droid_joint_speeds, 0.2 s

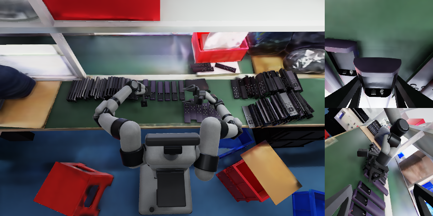R joints -20 40 -32 -67 30 -81 -67, 419 -123 177, 1 100 0, 62 0 78, 80. L joints -42 36 -50 -82 -79 -43 -42, 525 134 39, 33 -8 -94, 0 100 -8, 41. Camera -184 47 1194, 45 -3 -89, -4 -100 1

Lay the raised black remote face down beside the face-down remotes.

[0.04, 0.01, 0.04, -0.04, 0.01, 0.02, -0.03, 0.11, 0.02, -0.12, -0.08, 0.08, -0.25, 0.04, -0.07, 0.66]
